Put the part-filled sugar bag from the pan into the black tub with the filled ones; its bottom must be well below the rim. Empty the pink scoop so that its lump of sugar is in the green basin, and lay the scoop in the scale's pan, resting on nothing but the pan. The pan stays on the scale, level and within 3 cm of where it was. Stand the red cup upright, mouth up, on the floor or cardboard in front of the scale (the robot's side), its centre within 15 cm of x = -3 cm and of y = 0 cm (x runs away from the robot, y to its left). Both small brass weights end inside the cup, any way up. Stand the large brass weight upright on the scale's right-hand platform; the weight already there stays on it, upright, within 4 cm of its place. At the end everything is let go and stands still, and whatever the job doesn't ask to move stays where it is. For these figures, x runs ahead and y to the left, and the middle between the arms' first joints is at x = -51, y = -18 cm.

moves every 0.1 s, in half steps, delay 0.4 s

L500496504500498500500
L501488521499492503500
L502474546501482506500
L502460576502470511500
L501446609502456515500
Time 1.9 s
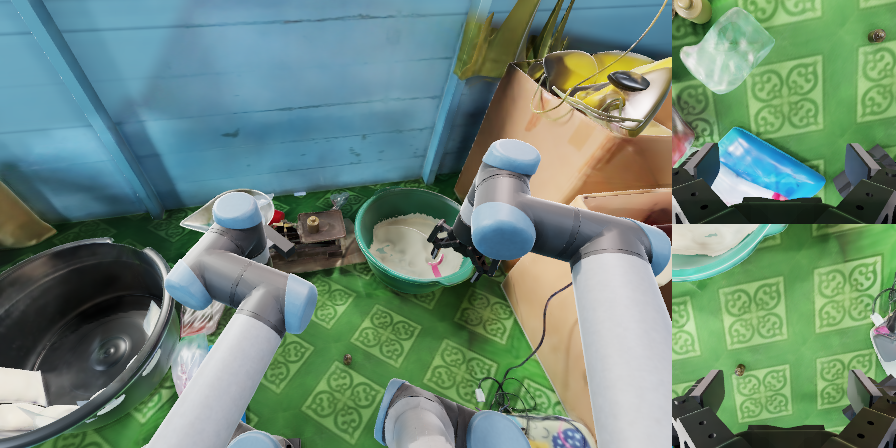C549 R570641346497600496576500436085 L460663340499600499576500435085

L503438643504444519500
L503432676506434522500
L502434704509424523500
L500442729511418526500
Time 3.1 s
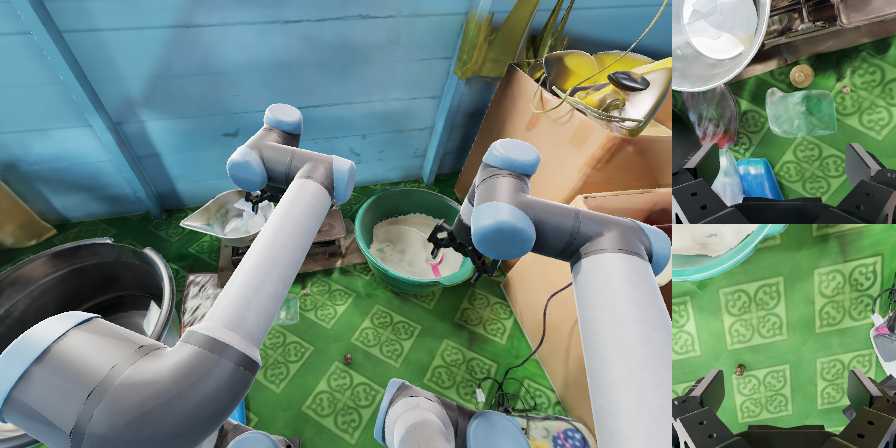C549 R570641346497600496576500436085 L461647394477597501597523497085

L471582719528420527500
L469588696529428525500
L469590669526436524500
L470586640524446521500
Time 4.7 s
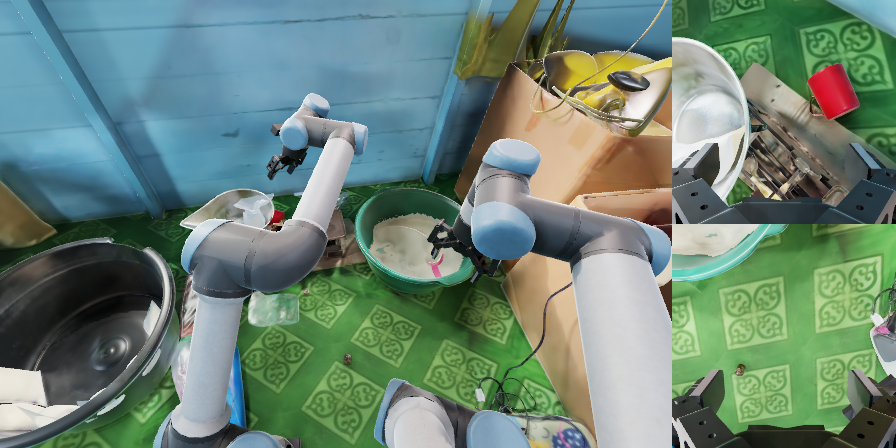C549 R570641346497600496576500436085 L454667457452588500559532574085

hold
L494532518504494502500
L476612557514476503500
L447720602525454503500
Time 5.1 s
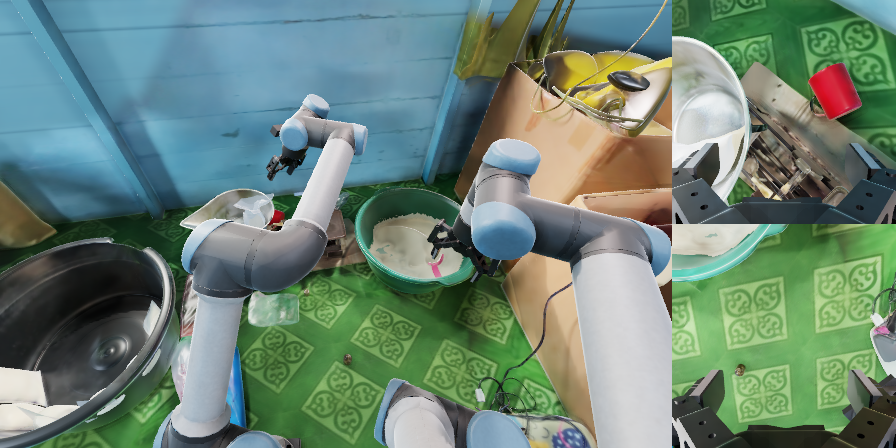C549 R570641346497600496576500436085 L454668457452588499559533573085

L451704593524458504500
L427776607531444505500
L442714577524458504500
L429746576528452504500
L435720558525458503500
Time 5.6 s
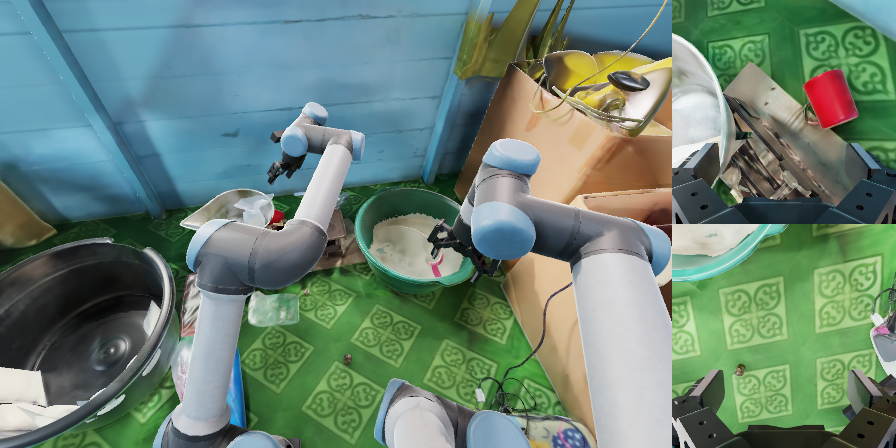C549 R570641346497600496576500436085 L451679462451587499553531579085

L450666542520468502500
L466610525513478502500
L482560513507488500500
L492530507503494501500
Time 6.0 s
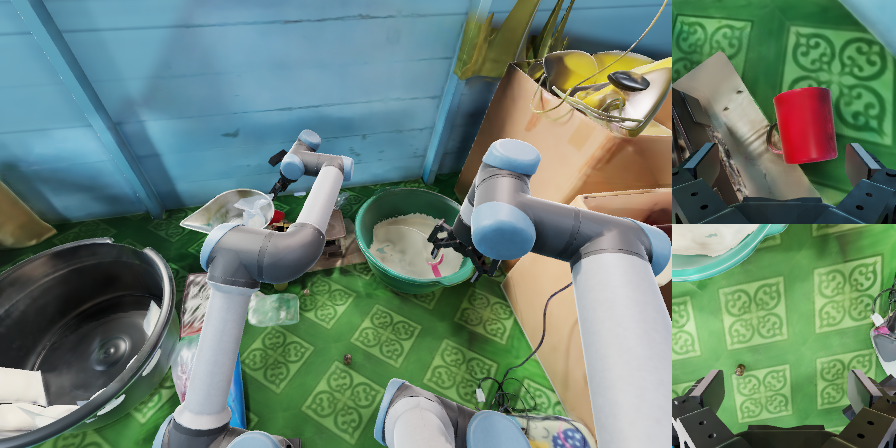C549 R570641346497600496576500436085 L444708473449586498535522591085

L498512504
L499506503
hold
hold
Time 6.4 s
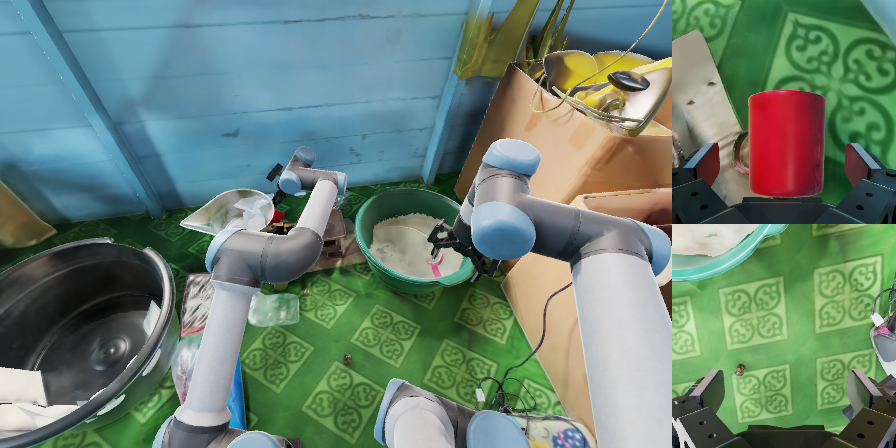C549 R570641346497600496576500436085 L439724477449586498524516596085

hold
hold
hold
L496508500498502501500
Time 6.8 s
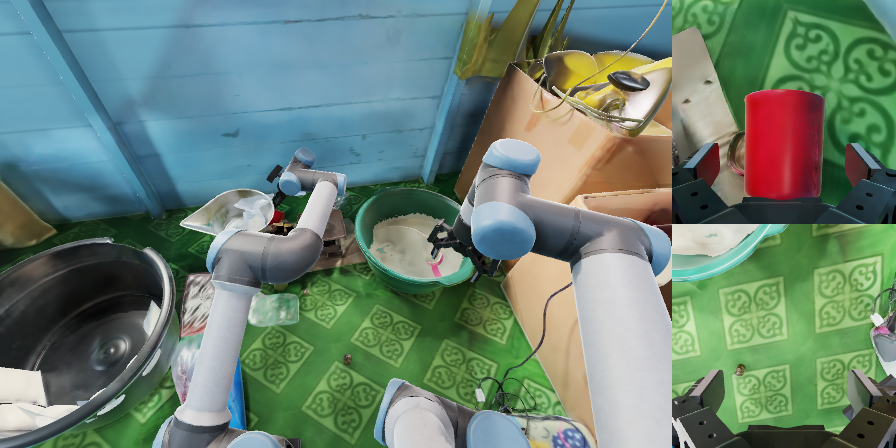C549 R570641346497600496576500436085 L438725477449586498523516596085

L489518502494502501500
L485528502492502502500
L480534502490502503500
L479538501489502504500
L478540502489502504500
L477542500489502504500
L477542500490502503500
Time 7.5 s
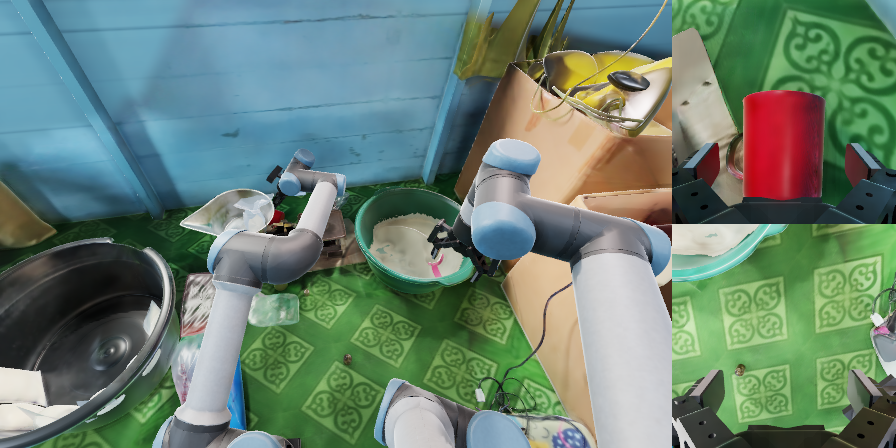C549 R570641346497600496576500436085 L437727477448586497524518595085

L476542498490502503500
L476542498492500502500
L480532498494500501500
L482530497
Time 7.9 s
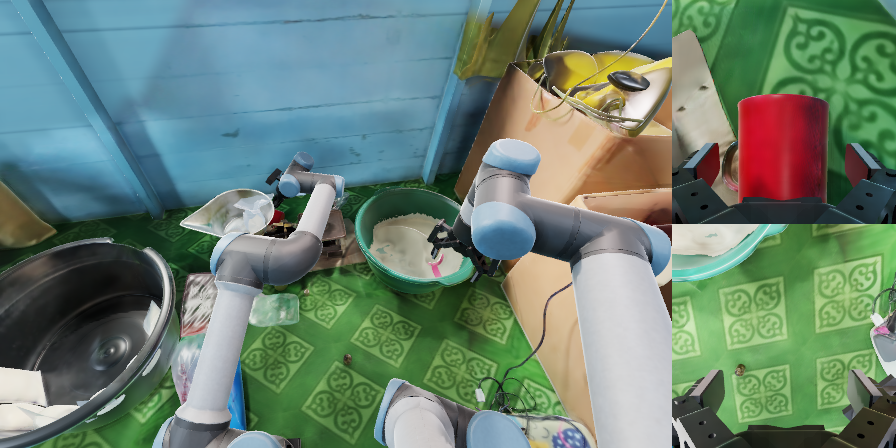C549 R570641346497600496576500436085 L435732478447584494524522594085

L482530497496500500500
L484526496
L485524498
L486522497
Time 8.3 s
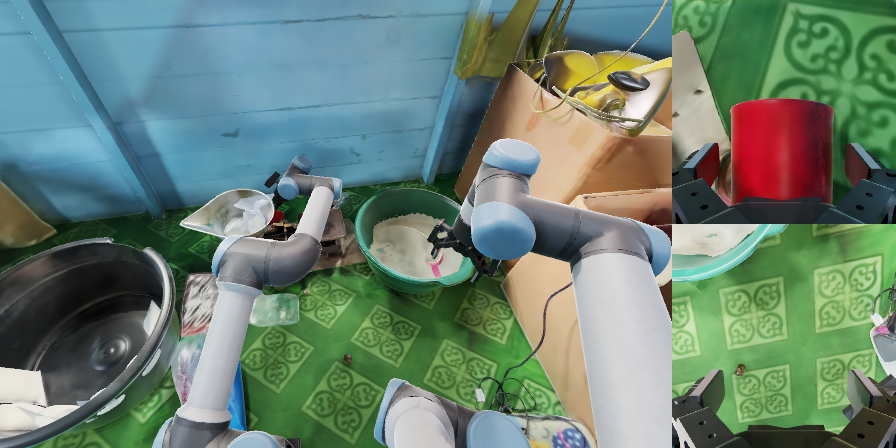C549 R570641346497600496576500436085 L432736478446584491524525594085

L487520498
L489520497
L492516498
L493512497
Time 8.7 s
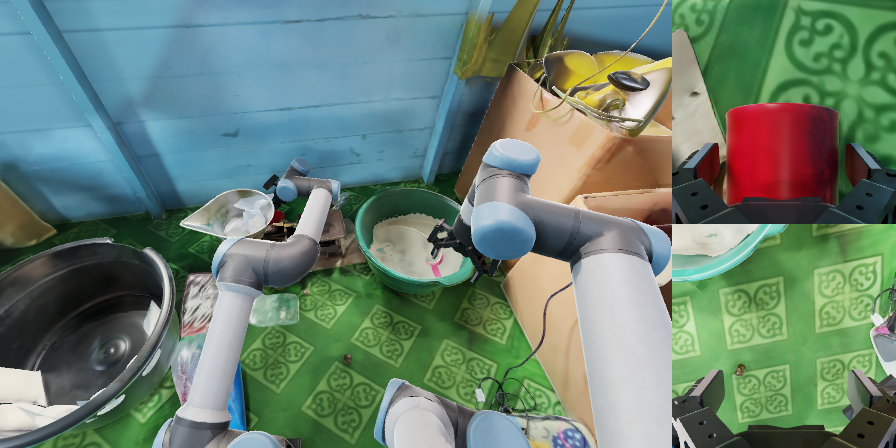C549 R570641346497600496576500436085 L430739477446583490524527593085

L496508498498500501460
L498506497498500501460
L499506498498500501460
L499504498
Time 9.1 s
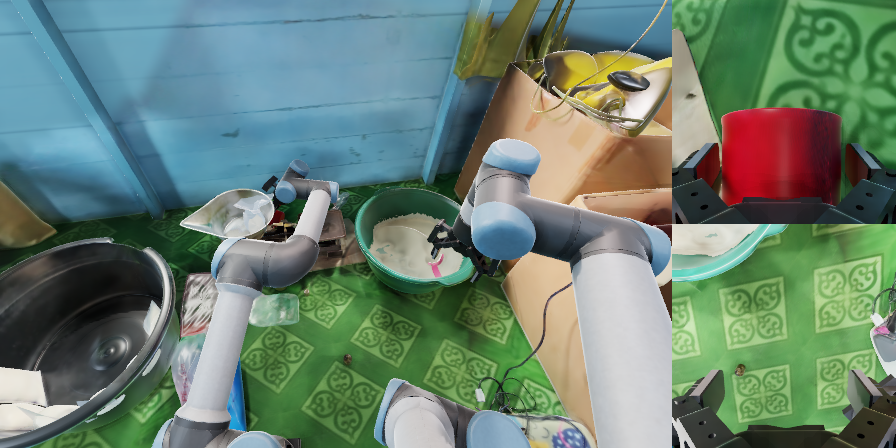C549 R570641346497600496576500436085 L429741477446583490524527593085

L499504498498500501460
L499504498498500501460
L499504498500500500460
L501504497
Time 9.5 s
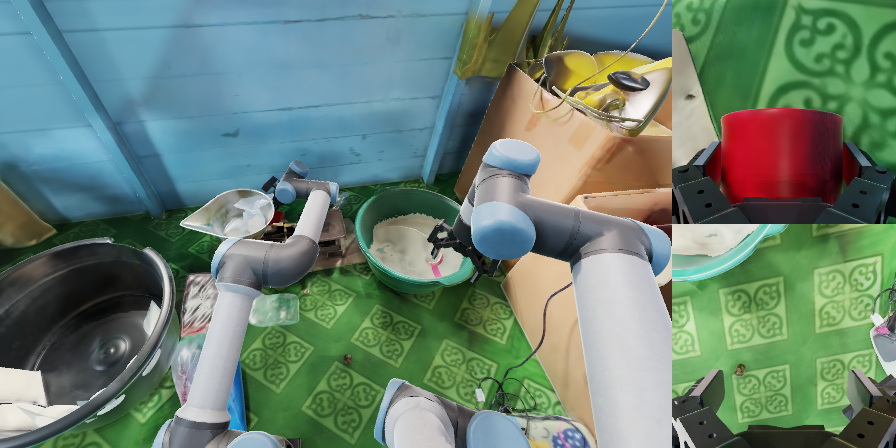C549 R570641346497600496576500436085 L429741477446583490524527593077

L501504497
hold
hold
L502494499
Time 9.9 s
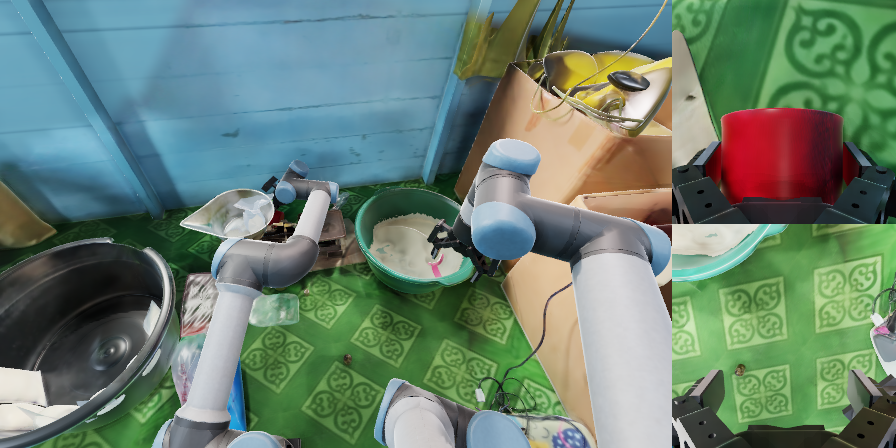C549 R570641346497600496576500436085 L429741477445583490524527593077

L502484499
L502476499
L502468499
L502462499
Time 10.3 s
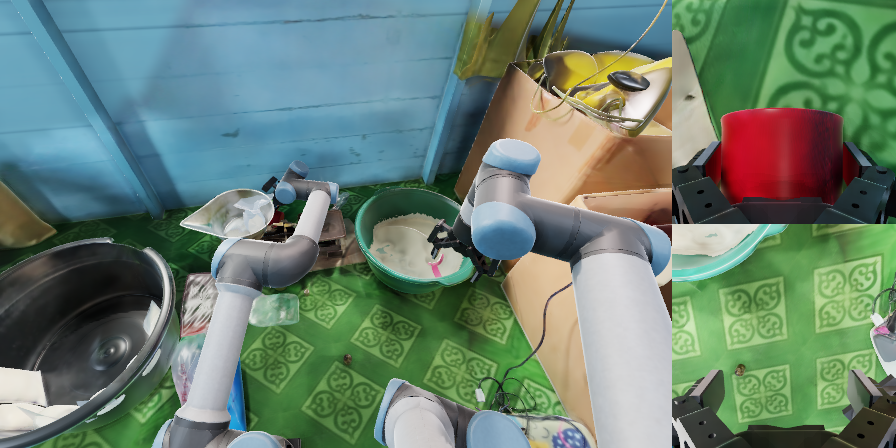C549 R570641346497600496576500436085 L429741477445583490524527593077

L501454502
L501458502
L502464503
L502472503
L502476503
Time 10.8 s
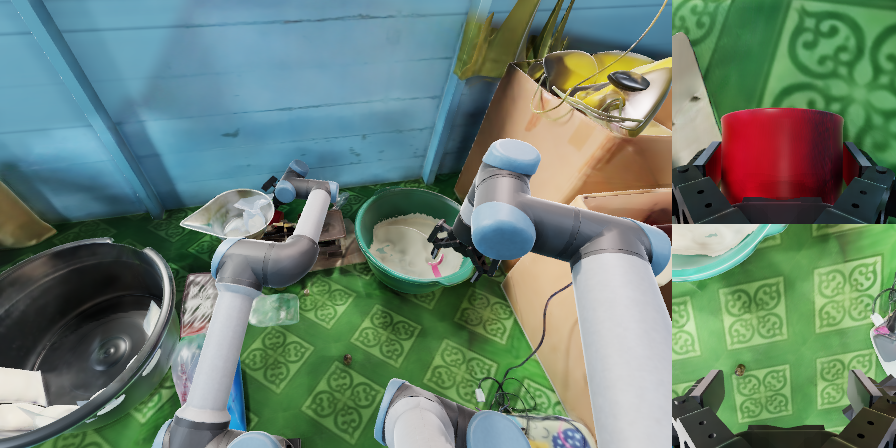C549 R570641346497600496576500436085 L428740476445583489524528593077

L502480503
L502480503
L502482503
L502486503
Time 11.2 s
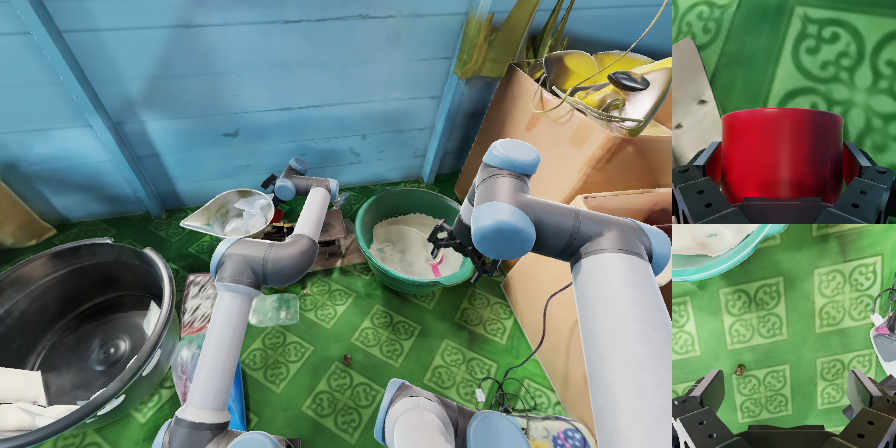C549 R570641346497600496576500436085 L428738476445583489524528593077

L501492502
hold
hold
hold
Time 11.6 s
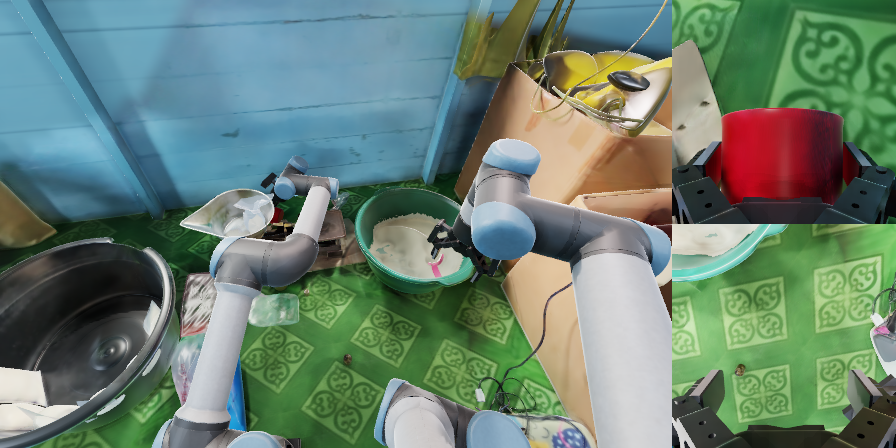C549 R570641346497600496576500436085 L429736477445583490524528593077

L500504500
L500506500
L500504500
L500506500
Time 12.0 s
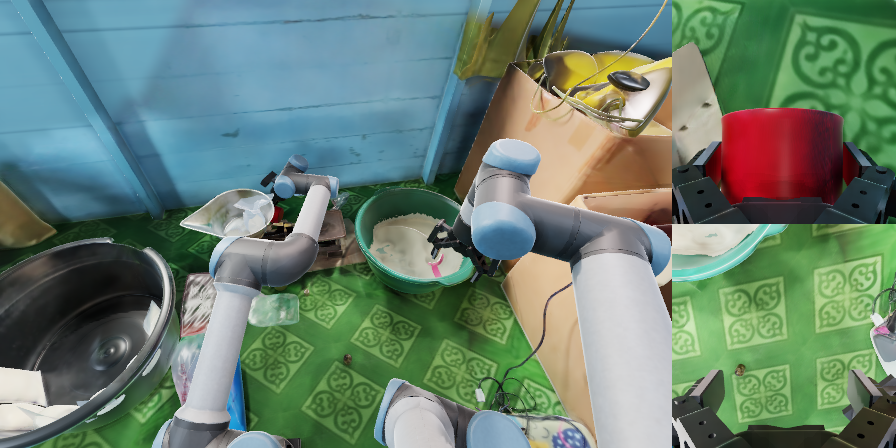C549 R570641346497600496576500436085 L429735477446583490524527593077

L499506498
L499506498
L499506498
L588506514497512499490
L754506529498536501490
L749504529498534501490
L714502522498530501490
L728500514500532500490
L663500507500522500490
L619500503500516500490
L573500500500510500490
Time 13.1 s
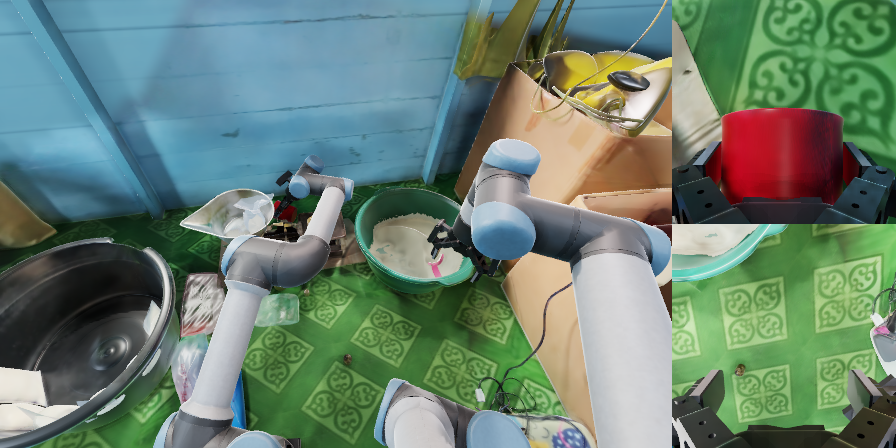C549 R570641346497600496576500436085 L447735480445583495533527590077

L538500501
L519500500
L507500500
hold
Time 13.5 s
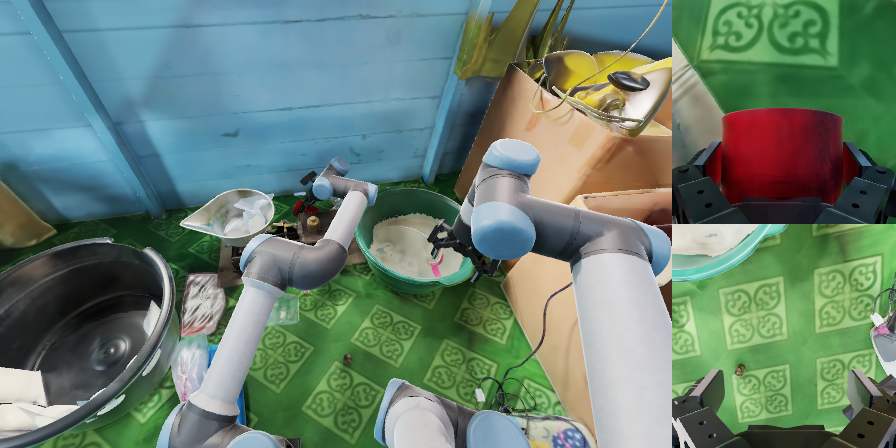C549 R570641346497600496576500436085 L468735481444583500541527587077

L496500500
L494500501
L493500500
L493500500
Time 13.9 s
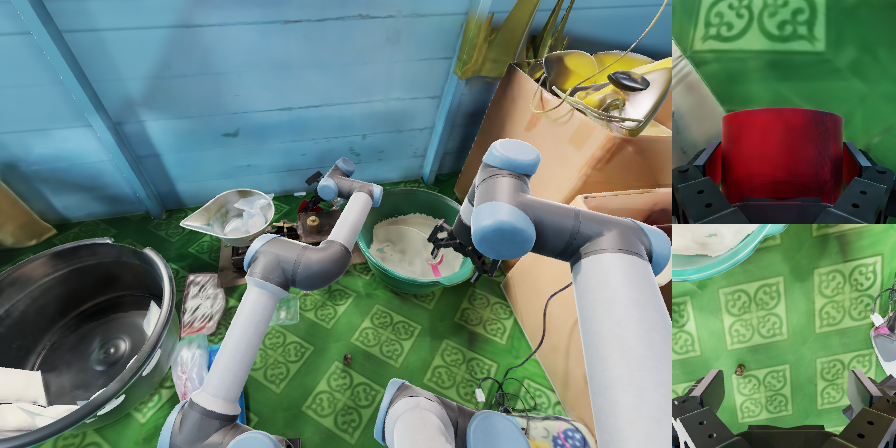C549 R570641346497600496576500436085 L472735481444583501543527586077

L495500499
L496500500
hold
hold
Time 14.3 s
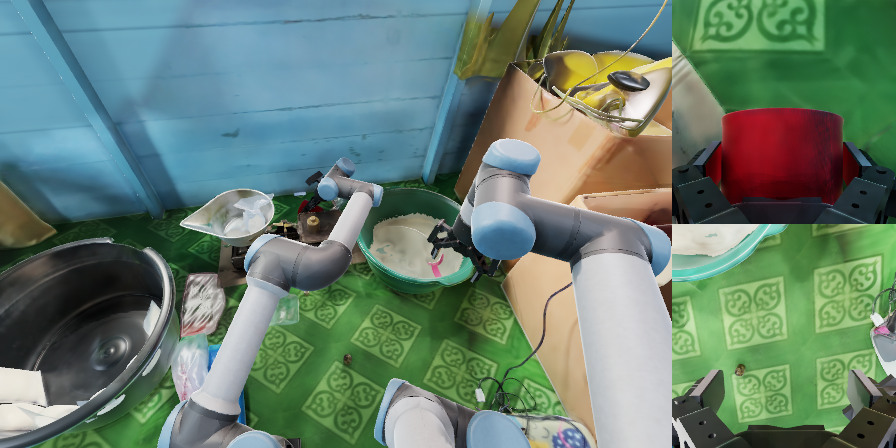C549 R570641346497600496576500436085 L472735481444583501543528586077

hold
L500504500
L503508501
L501512502
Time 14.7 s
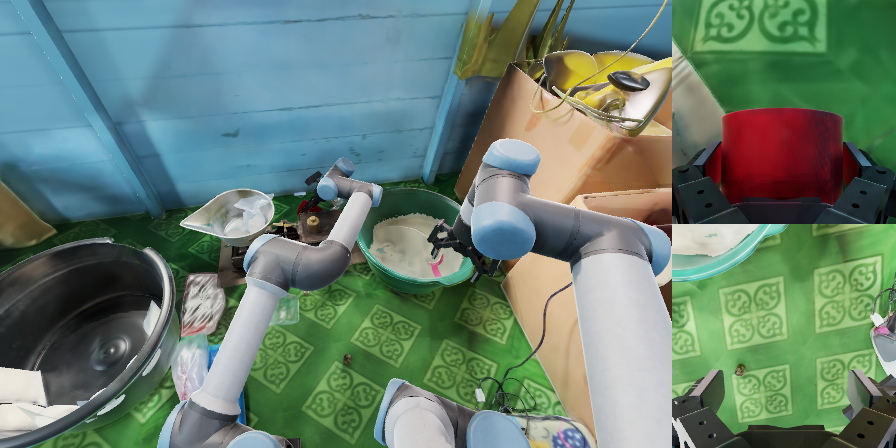C549 R570641346497600496576500436085 L472735481444583501543528586077

L501516502
L502514499
L500514500
L500514500
L500514500
L502516499
L502516499
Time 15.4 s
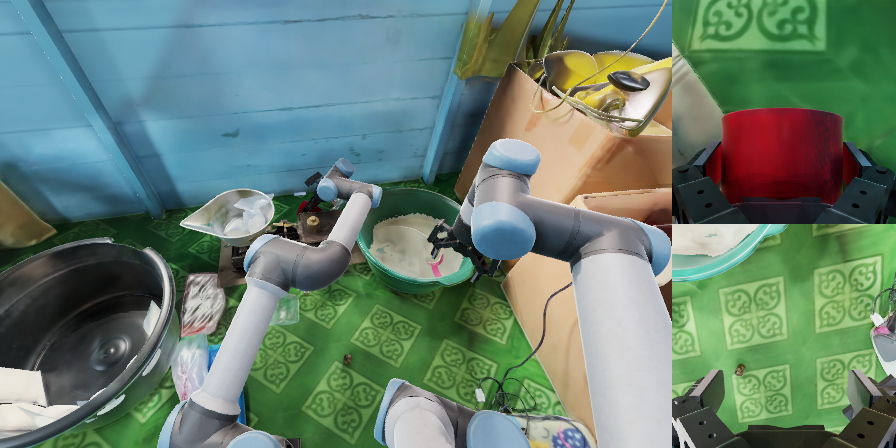C549 R570641346497600496576500436085 L472736481444583501543528586077

L502514499
L502512499
L502512499
L502512499
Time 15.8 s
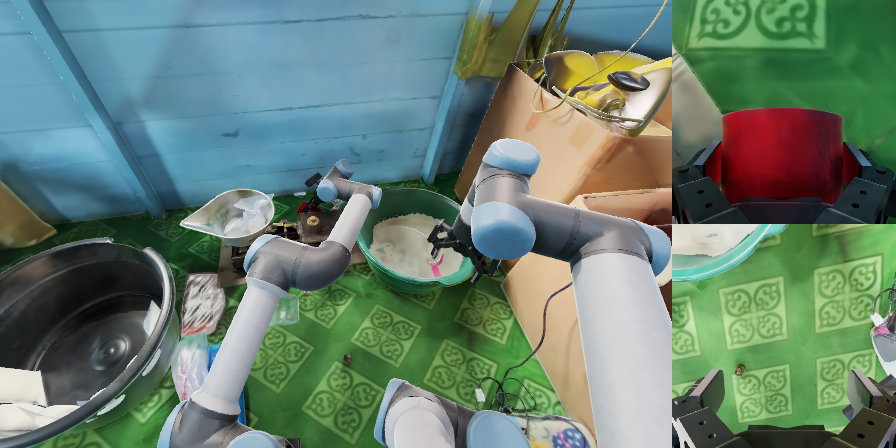C549 R570641346497600496576500436085 L471738481444583501543527586077

L502512499
L502512499
L502510499
L502510499
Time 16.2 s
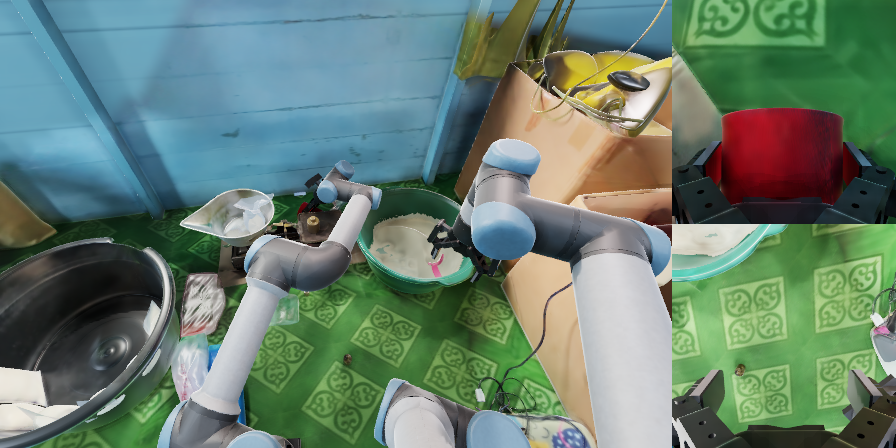C549 R570641346497600496576500436085 L471739481444583501543527586077

L502508499
L502510499
L502510499
L502510499
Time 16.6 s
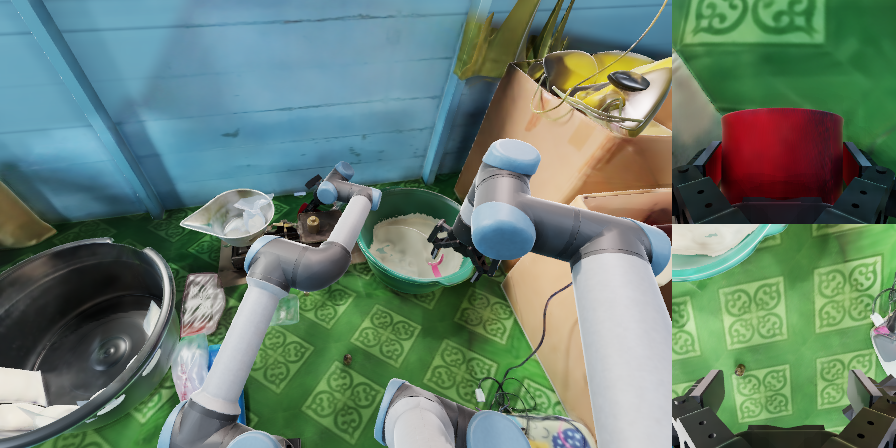C549 R570641346497600496576500436085 L471740481444583501543527586077

L502508499
L502508499500500500514
L502508499500500500508
L502508499500500500508
L502508499497500499508
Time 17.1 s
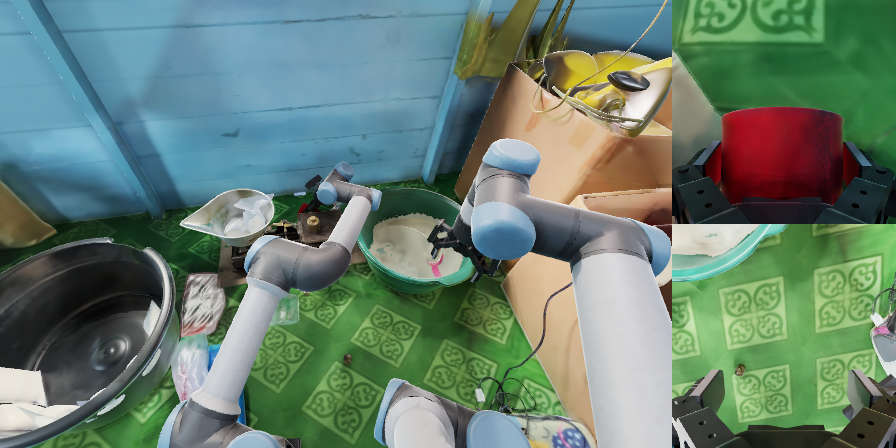C549 R570641346497600496576500436085 L471740481444583501543527586077

L502508499497500499507
L502504499
hold
hold
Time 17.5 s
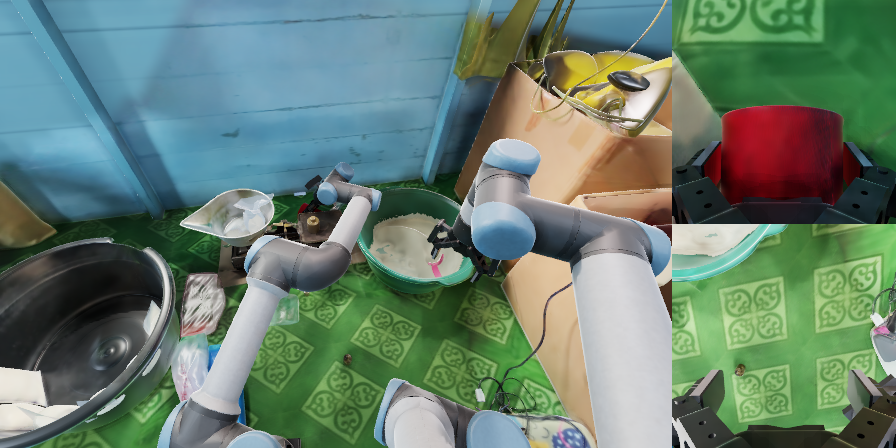C549 R570641346497600496576500436085 L471741481444583501543527586081

L500496500
L500496500
L500496500
L498496501
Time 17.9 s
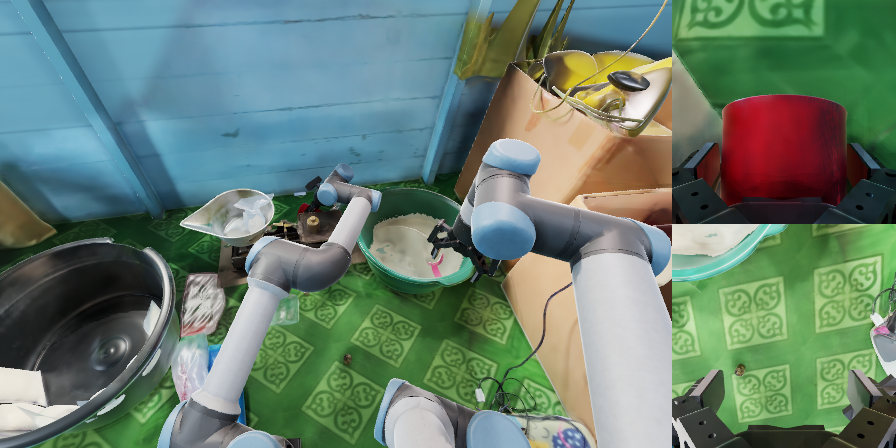C549 R570641346497600496576500436085 L472742481445583500543528586085

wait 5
L501496502
L501496502
hold
hold
L499500503501498483500
L499502505501496467500
L499504505502492452500
L497506507500492442500
L496508505499492437500
L496508505499492433500
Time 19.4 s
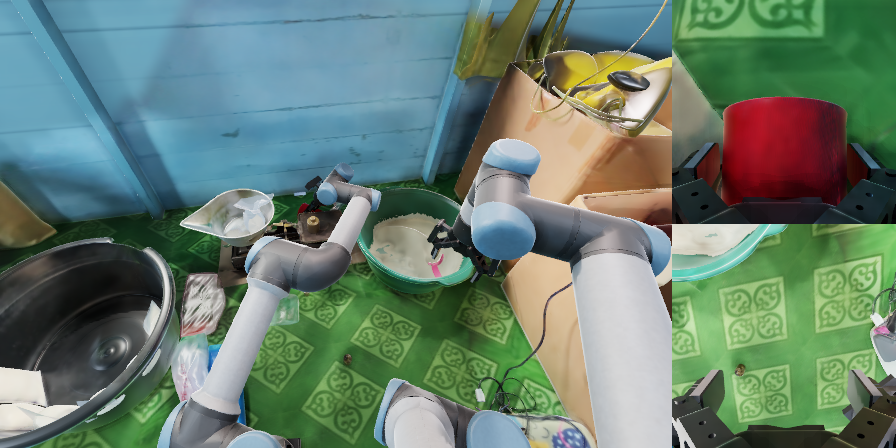C549 R570641346497600496576500436085 L472742481446584500543527586085

L496506505499494433500
L497506507501494432500
L499504505500496434500
L499504505501496436500
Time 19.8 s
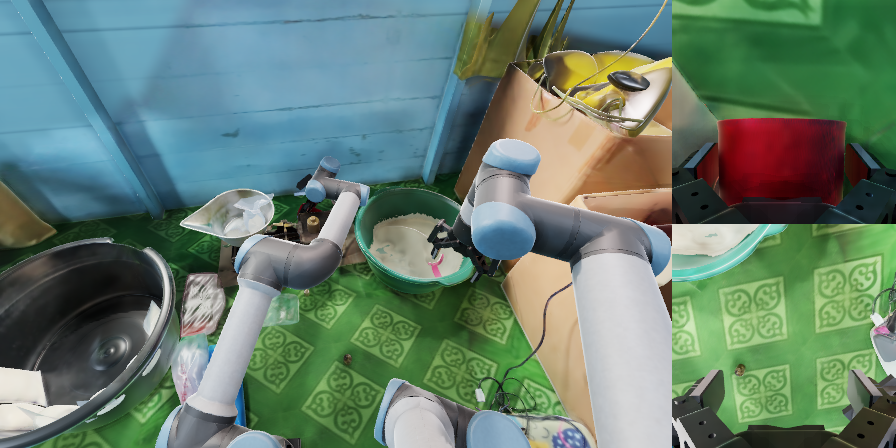C549 R570641346497600496576500436085 L471742482466594499545517587085

L499504503500498453500
L498502501499498468500
L500504500500500481460
L500506500499500491460
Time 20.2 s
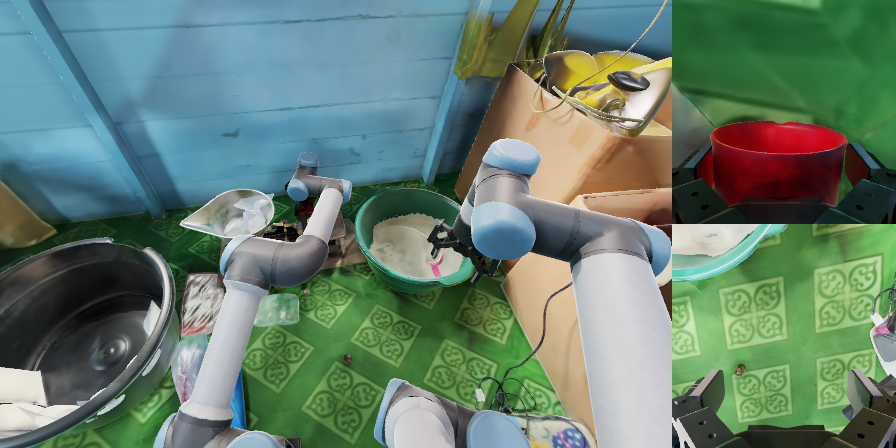C549 R570641346497600496576500436085 L471743483493600498546505589085

L500508500500500496460
L501508497
L501510497499500498460
L501510497500500500460
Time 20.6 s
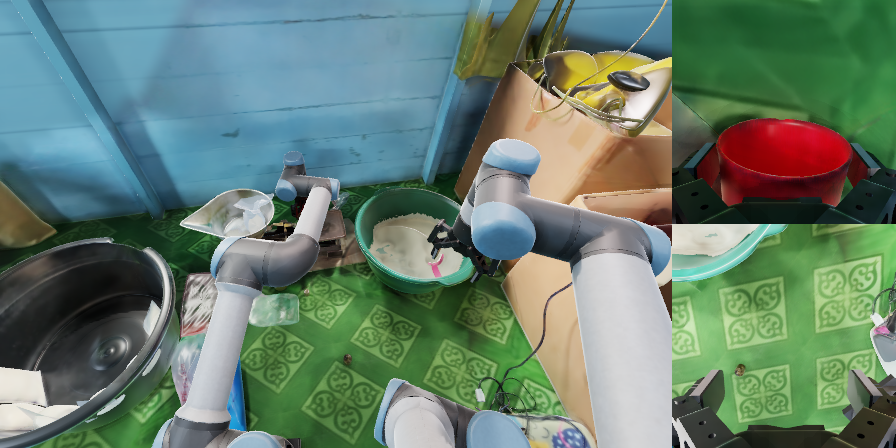C549 R570641346497600496576500436085 L471742483509600499545497589085

L501508497498500501460
L501508497
L501508497
L501508497
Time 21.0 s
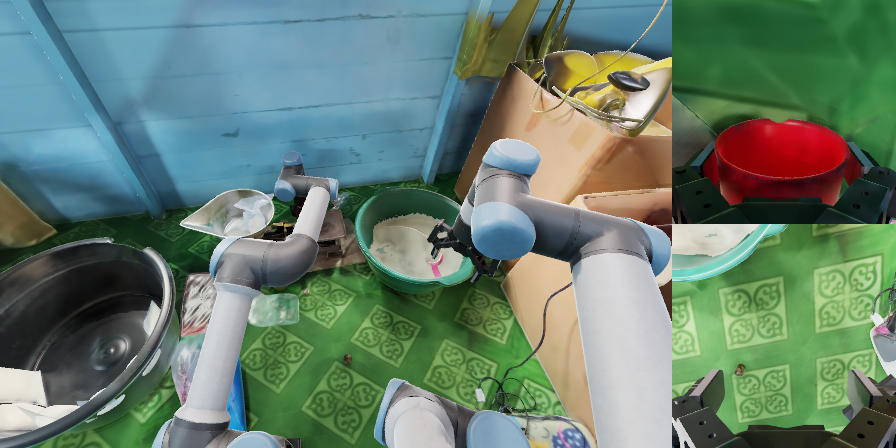C549 R570641346497600496576500436085 L471742483511599499545496589079

L501508497
L501500497
L501492497
L501484497
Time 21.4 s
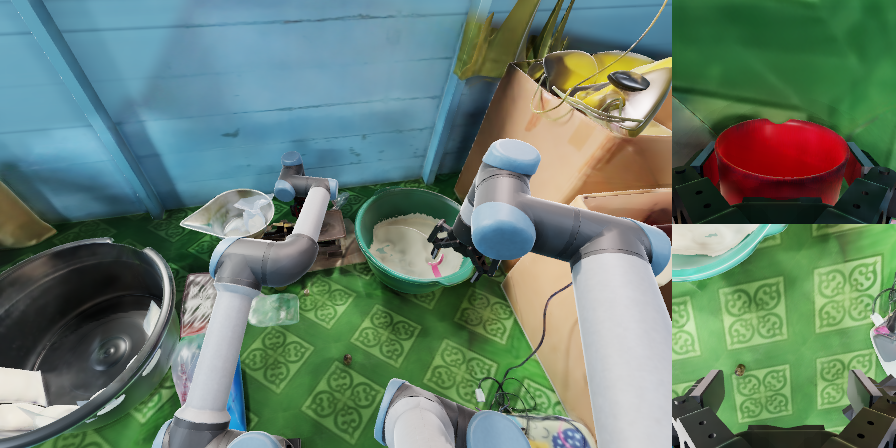C549 R570641346497600496576500436085 L471742483511599499545496589079

L501476497
L502470499
L500462500
L501466502
L501470502
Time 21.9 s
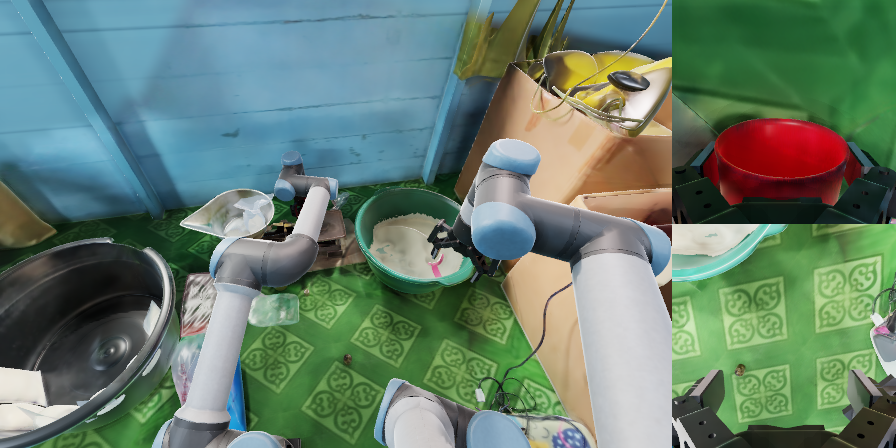C549 R570641346497600496576500436085 L470742483511599498545496589079

L501476502
L501482502
L501484502
L501484502
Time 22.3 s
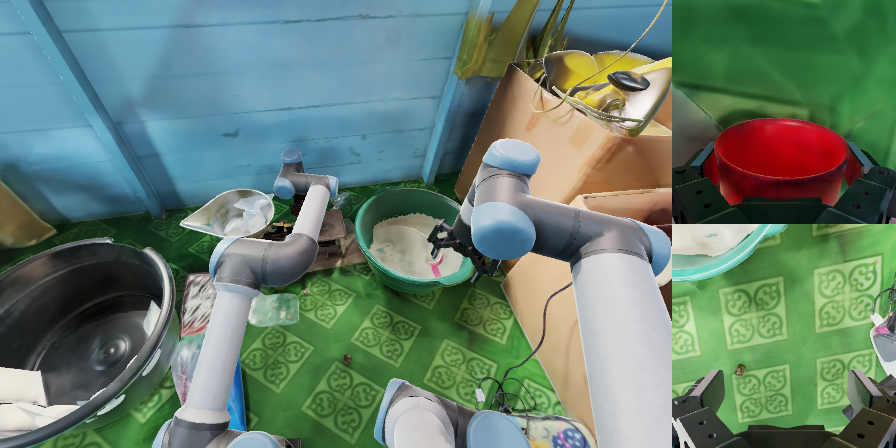C549 R570641346497600496576500436085 L470740483511599498545497589079

L501486502
L501490502
L503494501
hold
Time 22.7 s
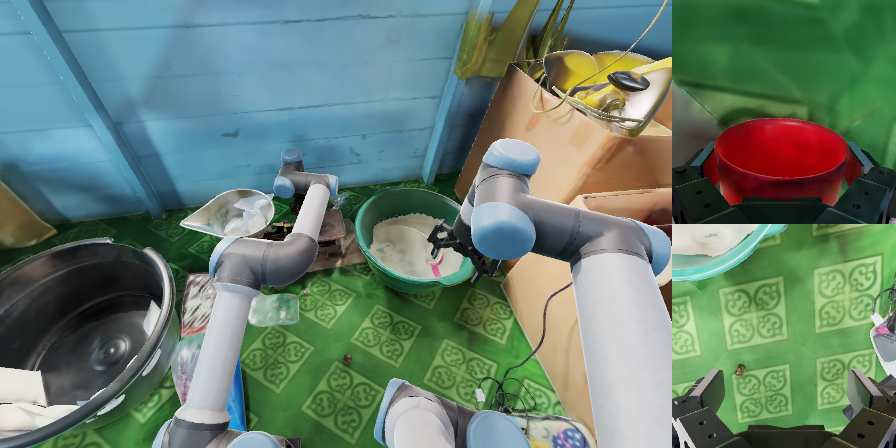C549 R570641346497600496576500436085 L470739483511599498545497589079

hold
hold
hold
hold
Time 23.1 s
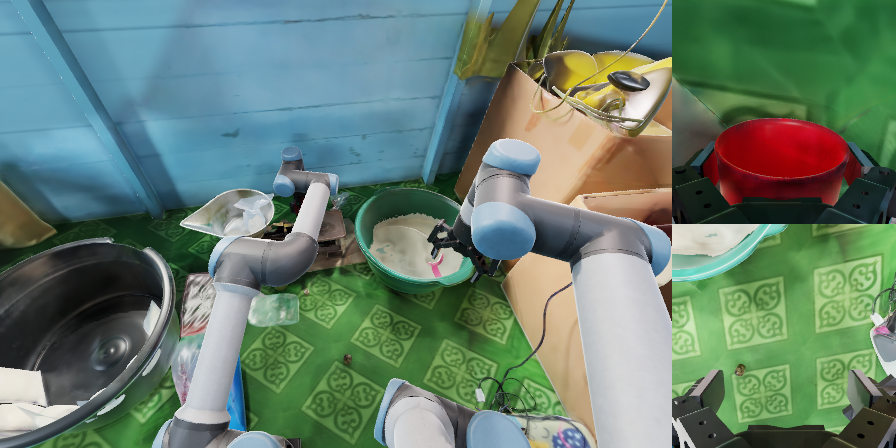C549 R570641346497600496576500436085 L470737483510599498545497589079

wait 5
L500492500503498501490
L502464499505492504490
L503420498512482509490
L506368491521472515490
L507318481530460519490
L507278465538450521490
L504252444545442520490
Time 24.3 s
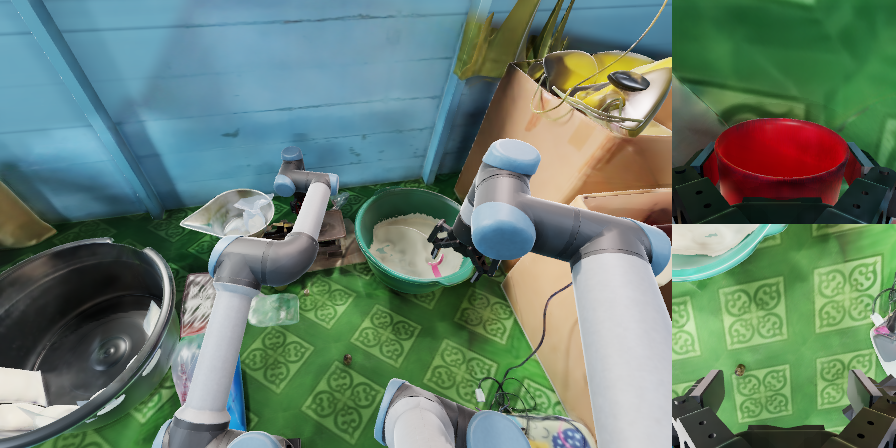C549 R570641346497600496576500436085 L471736483510600499544496590079

L502302450537454515490
L496298432539452511490
L492302416542450507490
L487300401545448505490
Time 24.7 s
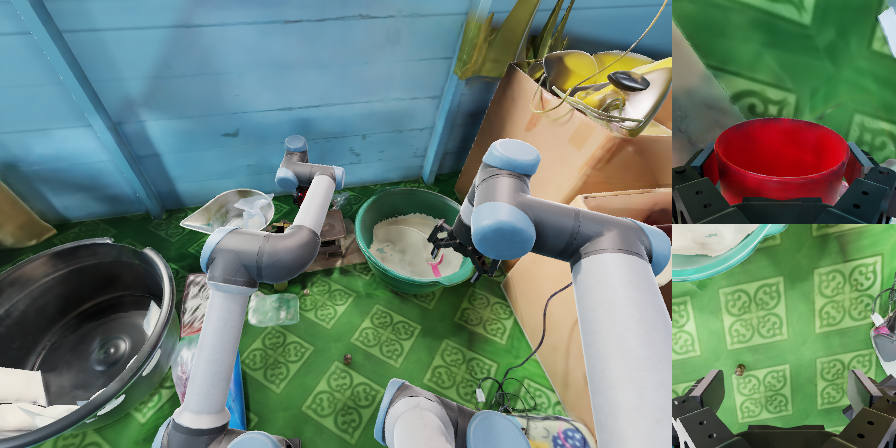C549 R570641346497600496576500436085 L472717481502599511531489594079

L483308394546448503490
L480336398542454500490
L483376417534464498490
L486420443523476500490
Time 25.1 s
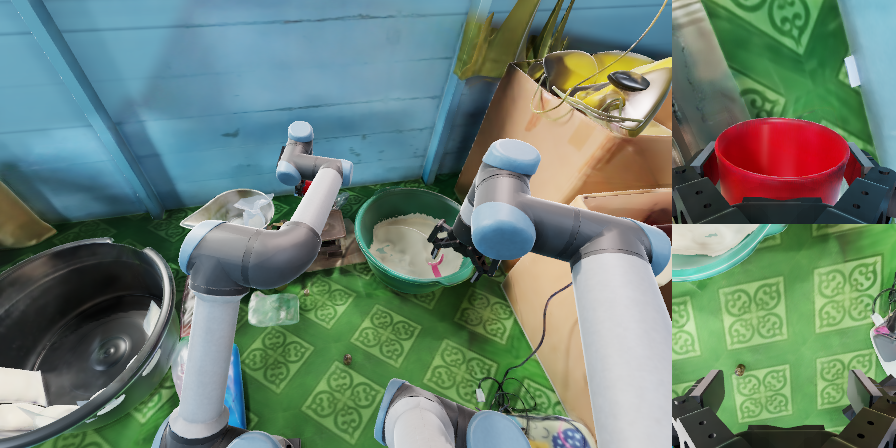C549 R570641346497600496576500436085 L472692474492596527512474596079

L491452466513486499490
L496476481507492500490
L497488490
L500494496
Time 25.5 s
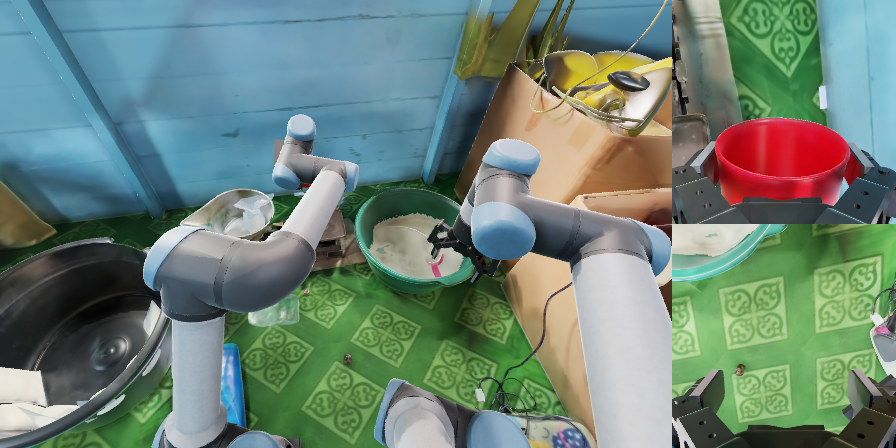C549 R570641346497600496576500436085 L470672462485590541494458591079

L499496498
hold
L509506488498500501490
L535532453489498502490
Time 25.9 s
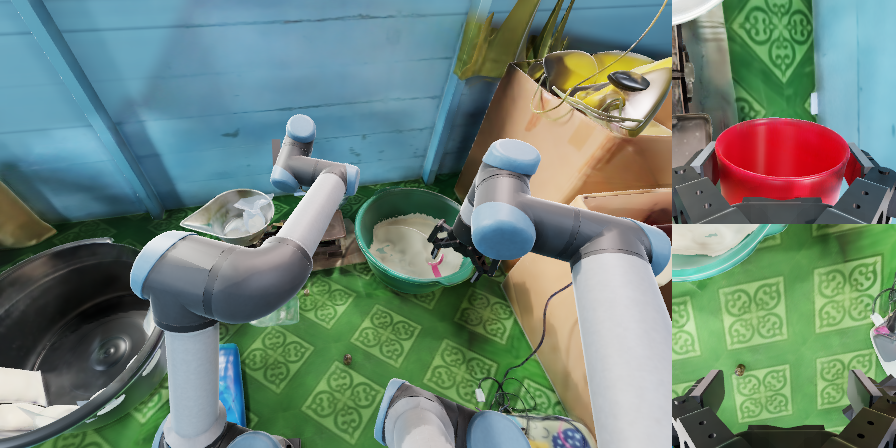C549 R570641346497600496576500436085 L469668459483588544490454588079

L570570399477494505490
L604610332464490510490
L623644262453486519490
L598620296459488518490
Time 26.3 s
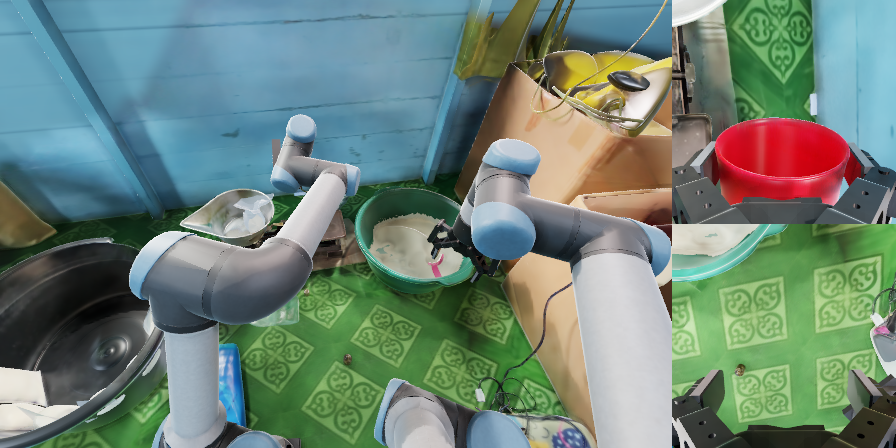C549 R570641346497600496576500436085 L469668459483588544490454588079

L591630249457486526490
L558594310469490521490
L548606263466490532490
L526612222466488544490
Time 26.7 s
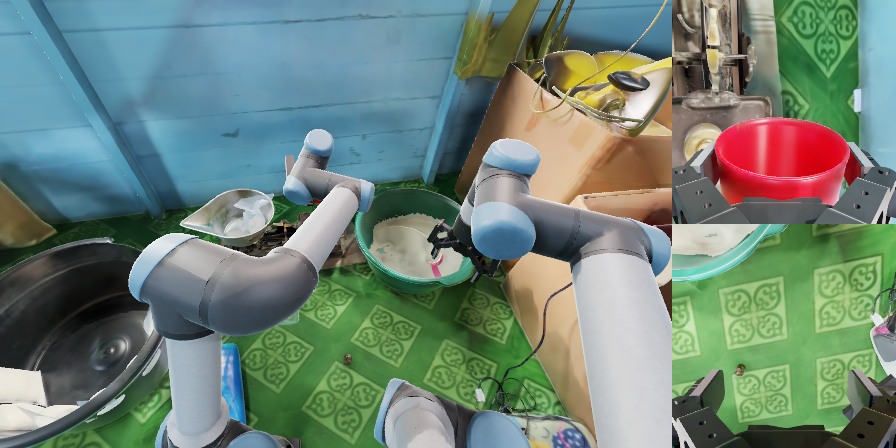C549 R570641346497600496576500436085 L480679442479592532488465593079

L513590270472492538490
L489590242474492546490
L463580242477494551490
L462560298484496543490
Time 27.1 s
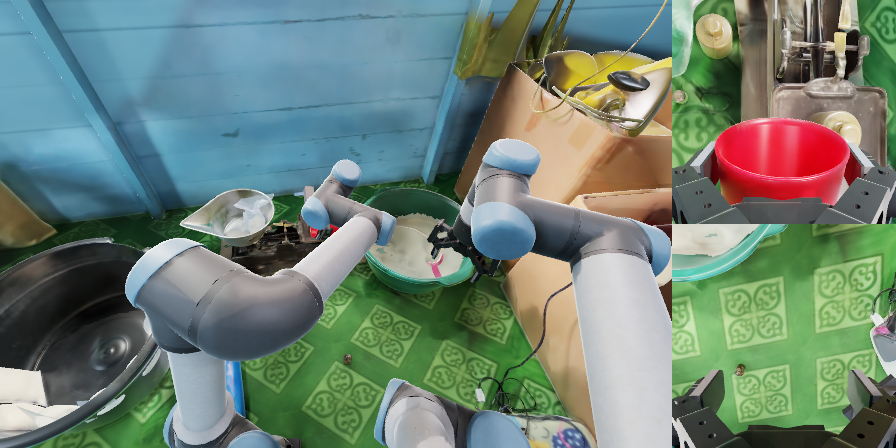C549 R570641346497600496576500436085 L489692415468593516486478597079

L448552305487498545490
L441540332492500540490
L447530366495500534490
L460520407496500524490
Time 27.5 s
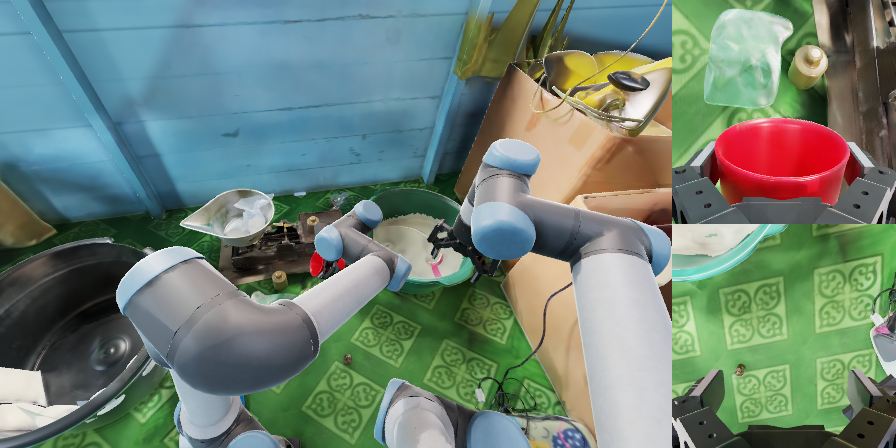C549 R570641346497600496576500436085 L490703384451587504485487598079

L473512444498500515490
L484506470498500508490
L492502486
L496502493
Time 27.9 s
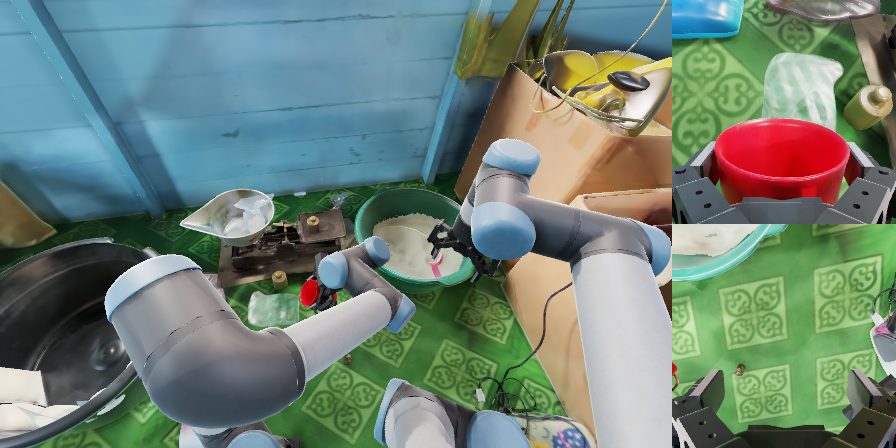C549 R570641346497600496576500436085 L483708364437578501487488598079

L498502497
hold
hold
L500504500499500505490
